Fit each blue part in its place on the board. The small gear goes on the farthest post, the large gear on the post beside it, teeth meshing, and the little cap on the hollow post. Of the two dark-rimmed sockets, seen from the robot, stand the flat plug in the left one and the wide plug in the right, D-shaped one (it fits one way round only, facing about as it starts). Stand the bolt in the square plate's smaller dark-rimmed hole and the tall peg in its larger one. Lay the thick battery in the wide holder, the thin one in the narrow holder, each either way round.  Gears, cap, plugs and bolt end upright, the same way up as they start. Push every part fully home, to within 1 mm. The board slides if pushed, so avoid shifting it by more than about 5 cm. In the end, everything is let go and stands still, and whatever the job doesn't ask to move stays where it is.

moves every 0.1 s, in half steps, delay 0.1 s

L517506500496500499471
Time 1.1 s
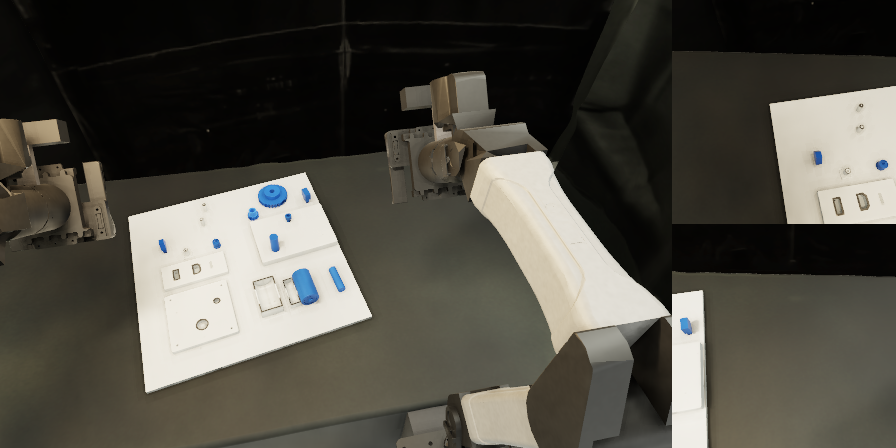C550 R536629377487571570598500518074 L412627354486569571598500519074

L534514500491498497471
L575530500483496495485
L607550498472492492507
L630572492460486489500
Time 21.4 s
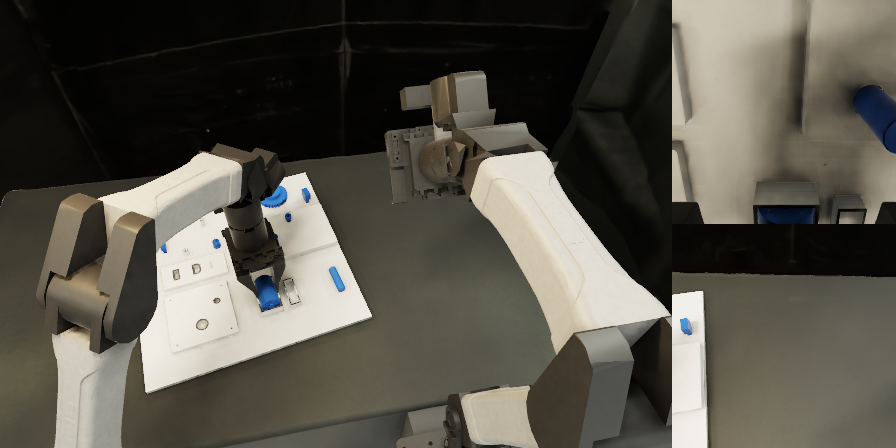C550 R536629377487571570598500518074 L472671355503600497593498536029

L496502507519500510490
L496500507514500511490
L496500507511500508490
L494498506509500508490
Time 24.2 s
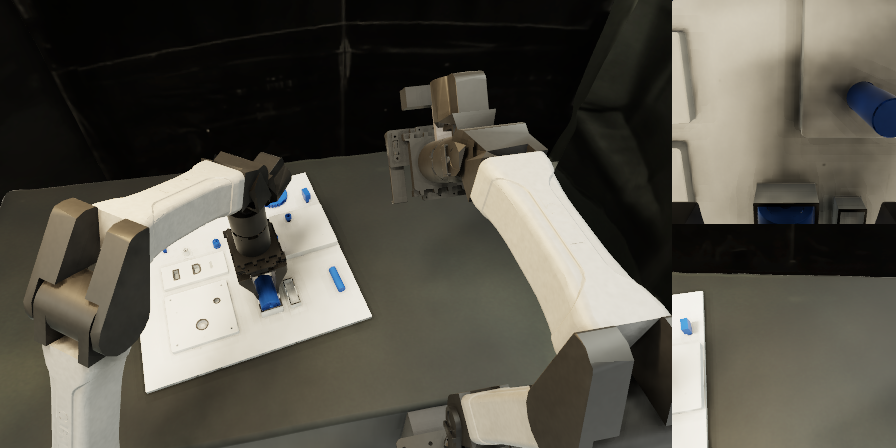C550 R536629377487571570598500518074 L472671355498600506594499535029

L500500500500498500511
L494502494
L497502492
L497500492
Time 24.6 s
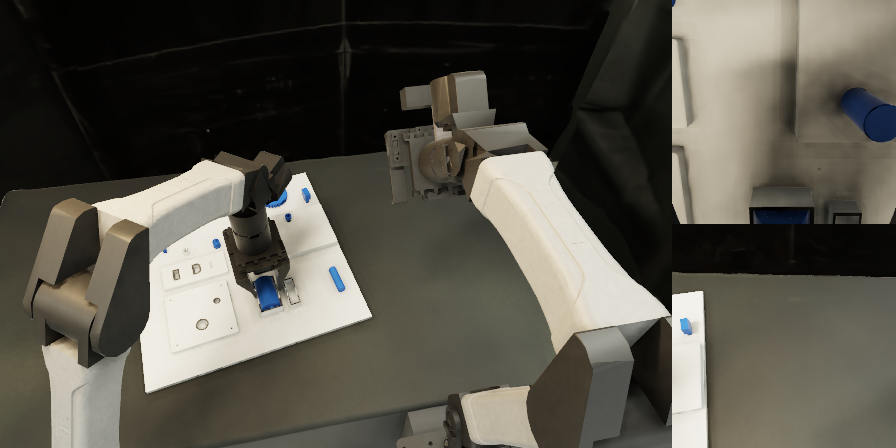C550 R536629377487571570598500518074 L472671356499600508594499535040

L498494493
L498486493499500499500
L498474493503500497500
L498462493507500496500
L504446496508506494500
L507434498510514493500
L510424510521530493500
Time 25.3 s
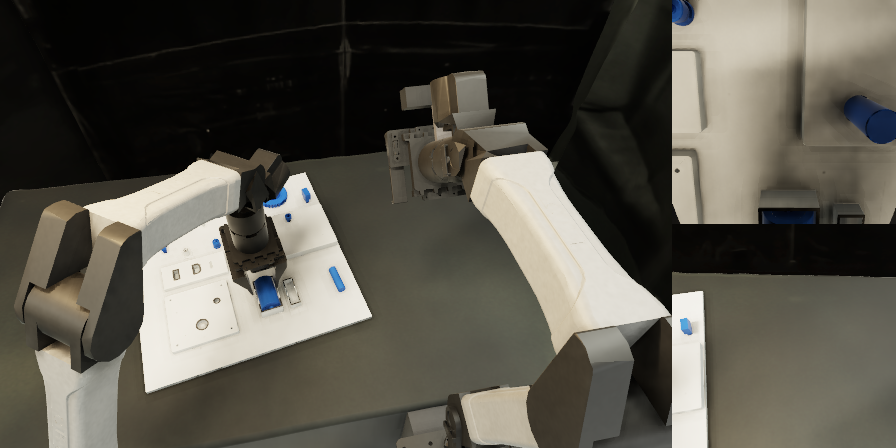C550 R536629377487571570598500518074 L471670357496599512594499535040

L513414521528544494500
L515422537540556494500
L516438546547564495500
L518462551548568496489
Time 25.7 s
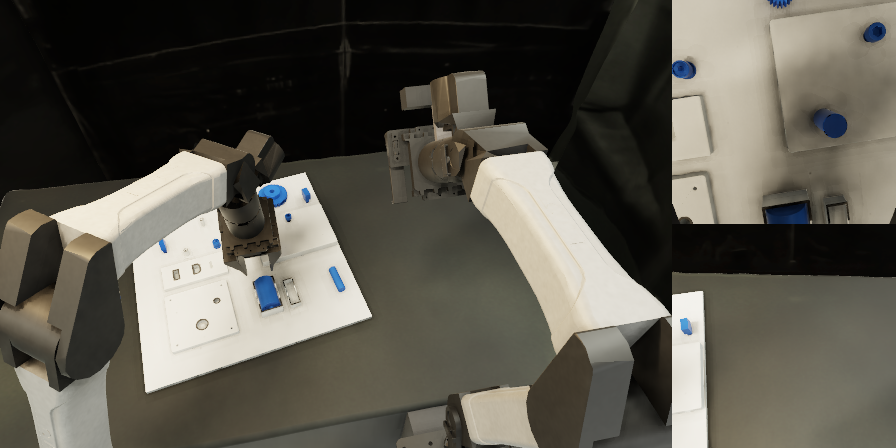C550 R536629377487571570598500518074 L469661361498597525598496520040

L518480551548570499489
L521484553548570499500
L523478556549570498500
L526468551542560494500
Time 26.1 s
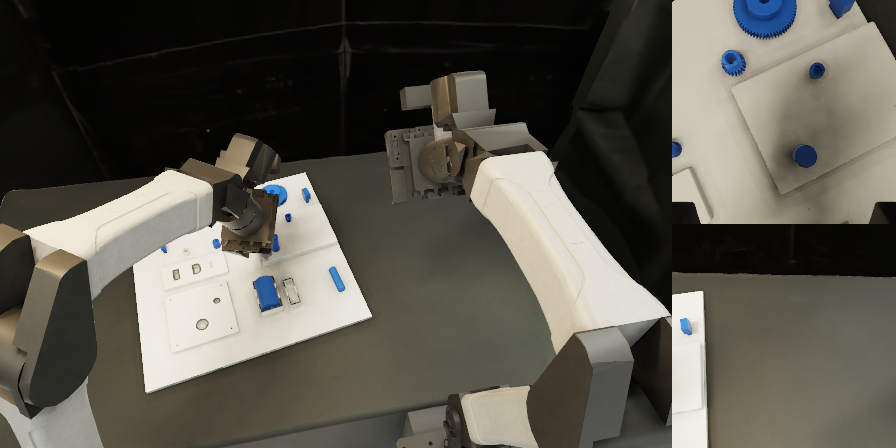C550 R536629377487571570598500518074 L468660368506588546599498490031

L530464543535550490500
L534466525522538488500
L535474507510528487500
L535480495504522487500
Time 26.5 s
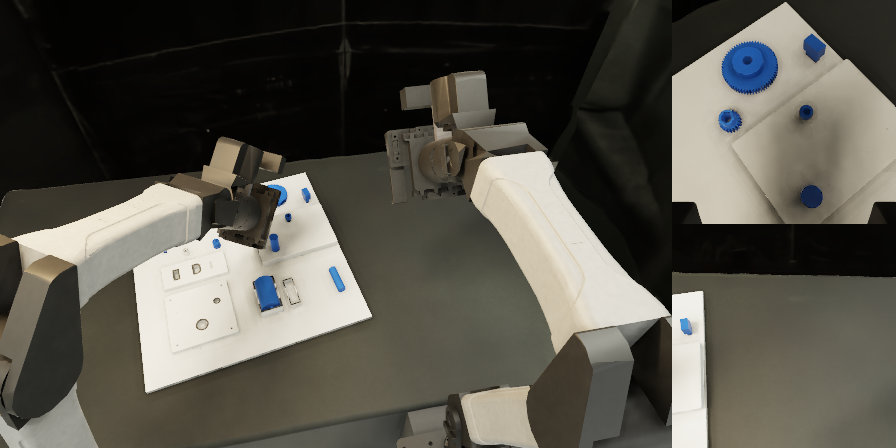C550 R536629377487571570598500518074 L467659376514579560595506471030

L531484488498518487500
L529486484496516487500
L528486483496516487500
L525488483494514489500
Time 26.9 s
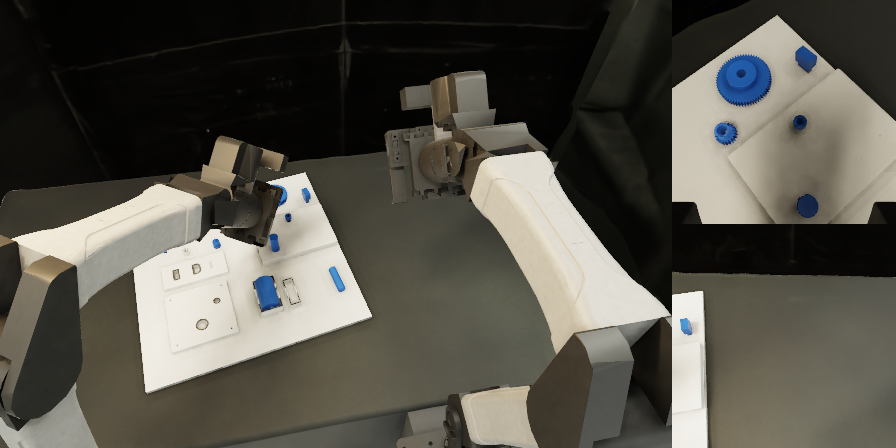C550 R536629377487571570598500518074 L468658377517577562594506467030

L520492486494510492500
L515498487494508494500
L508502489494504497500
L503502491
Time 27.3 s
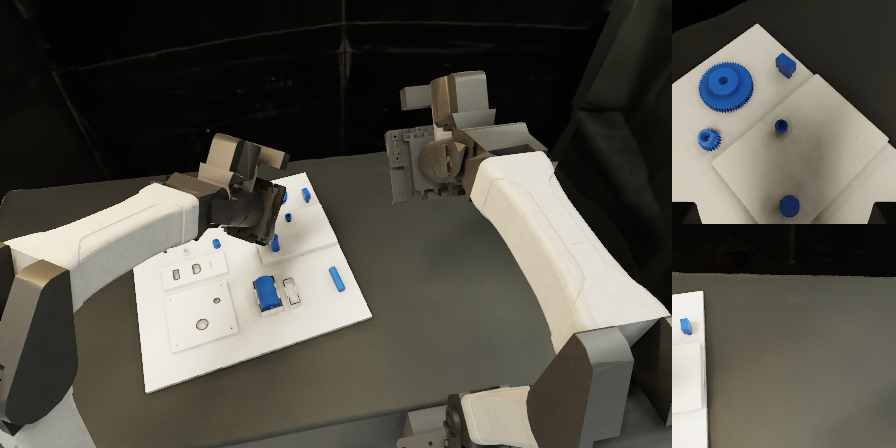C550 R536629377487571570598500518074 L471656376524576561593501462030

L500502494
L499502496
hold
hold
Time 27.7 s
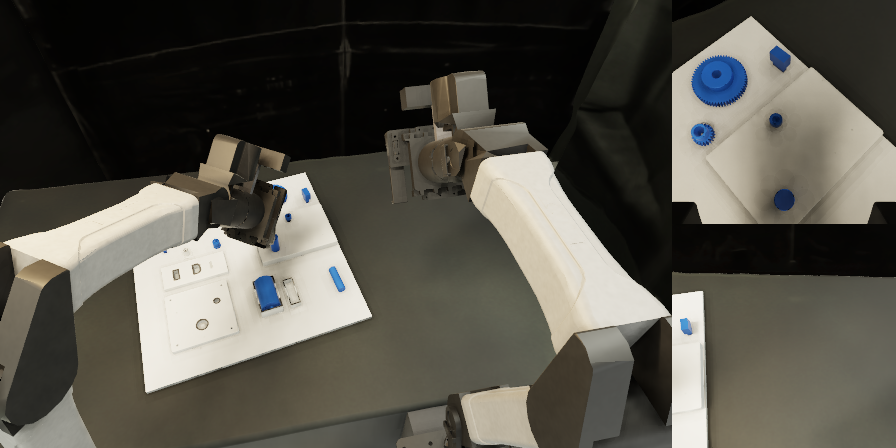C550 R536629377487571570598500518074 L471657375525577559592500461030

L500496503
L501496504
L501496504
L500496506
L500496506
L499496504
hold
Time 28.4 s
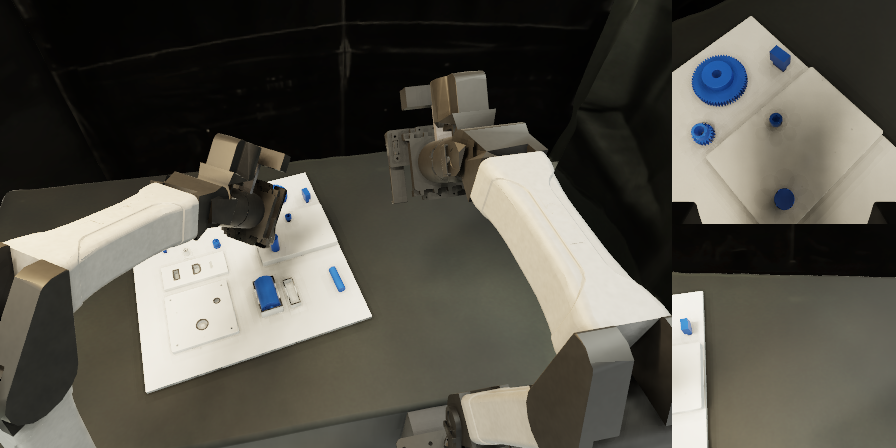C550 R536629377487571570598500518074 L471656375524577559592500461030

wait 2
L503510506
L504520513
L510542524
L516562538
L516574541
L515572539
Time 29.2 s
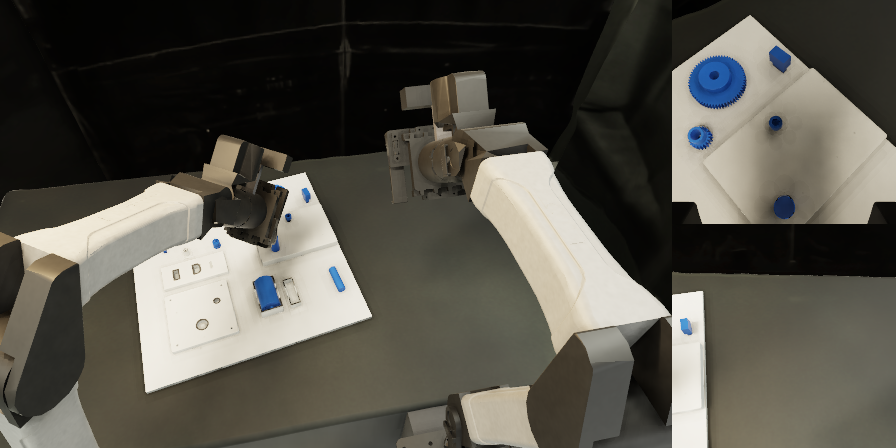C550 R536629377487571570598500518074 L472660377524578558592500461030

L512554531
L510542527506500497500
L510536521506500497500
L507538515
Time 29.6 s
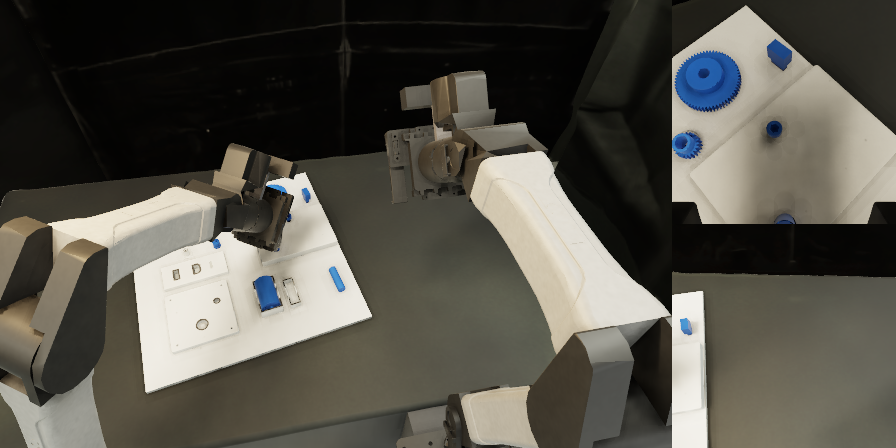C550 R536629377487571570598500518074 L473665380524577558592500461030

L504540510
L503542506
L500542503
L501542501
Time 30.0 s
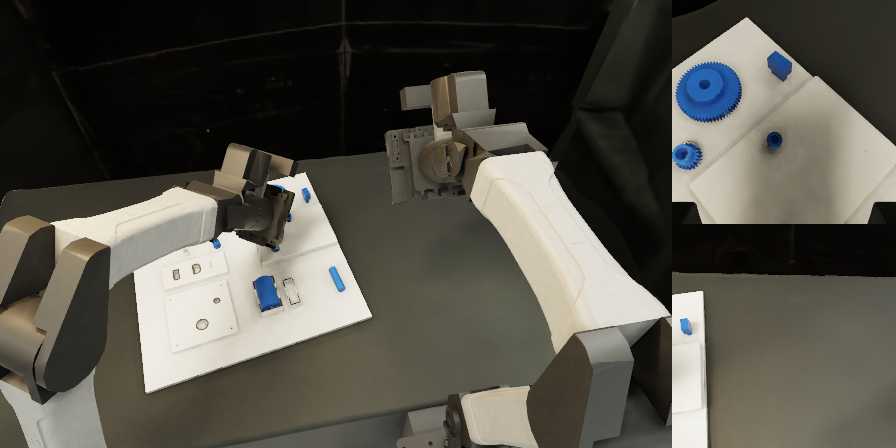C550 R536629377487571570598500518074 L474665382525576560592500461030

L500542500
L500542500
L499538496
L499528496
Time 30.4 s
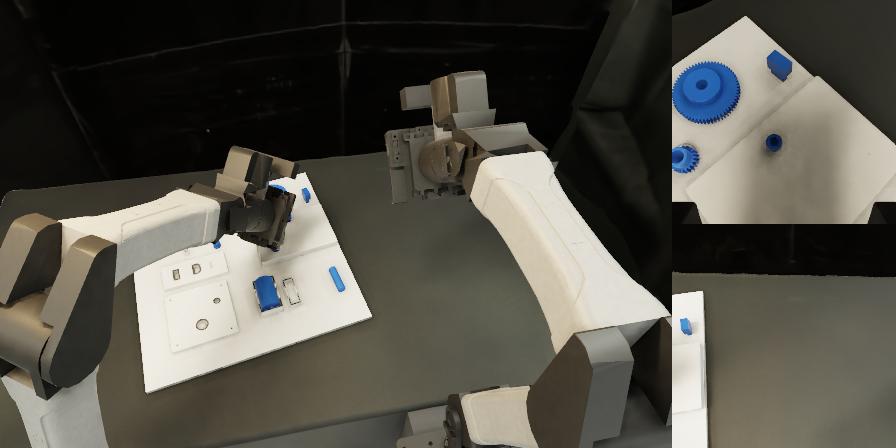C550 R536629377487571570598500518074 L474668382525576560592500461030

L499510499
hold
L500496503
hold
